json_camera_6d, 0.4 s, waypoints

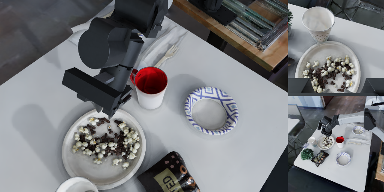R -89 36 494, -40 82 41, -87 -48 11, 28. Camera 578, 0 -47 -88
{"arm": {"position": [-0.089, 0.036, 0.494], "rotation": [-0.286, 0.317, -0.904, -0.871, -0.479, 0.108], "gripper": 0.028}}

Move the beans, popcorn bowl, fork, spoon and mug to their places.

{"done": true}
